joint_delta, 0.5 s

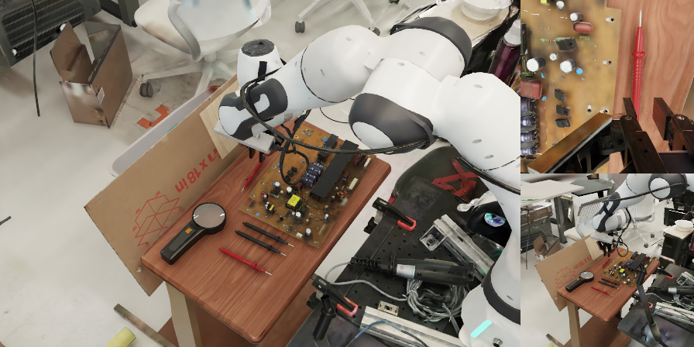R joints 25 46 -26 -102 28 143 56, 651 14 67, 2 0 -100, 95 31 2, 24. Camera -7 684 1165, 43 -45 -78, -72 -70 0

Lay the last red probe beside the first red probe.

R489534504538503486502499
